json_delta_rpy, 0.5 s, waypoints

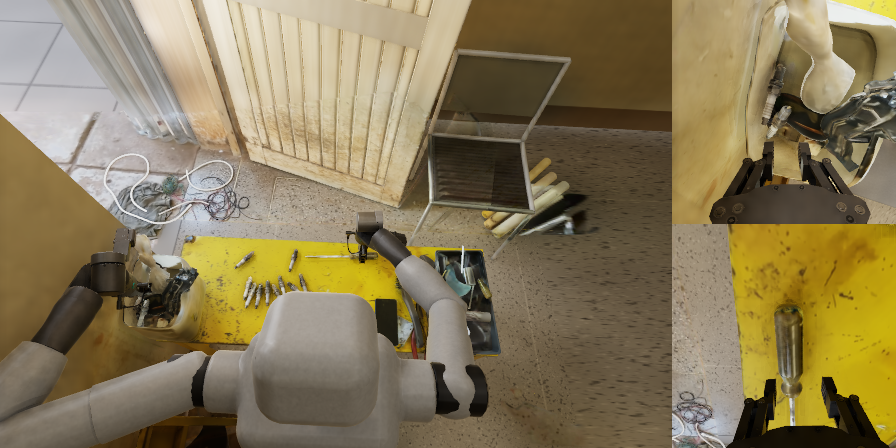R 456 -112 56, 0 0 -100, -100 -6 0, 42. L 221 499 308, 11 24 -96, 19 -96 -22, 23. Camera -38 -11 1284, 44 -1 -90, 3 -100 2

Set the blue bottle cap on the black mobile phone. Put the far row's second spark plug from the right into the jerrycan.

{"right": {"position": {"x": -30.1, "y": 13.9, "z": 15.3}, "rotation": {"roll": 0.6, "pitch": -1.2, "yaw": 4.3}, "grip": 0.65}, "left": {"position": {"x": 60.9, "y": -46.3, "z": 12.2}, "rotation": {"roll": -4.5, "pitch": -3.4, "yaw": -7.2}, "grip": 0.41}}
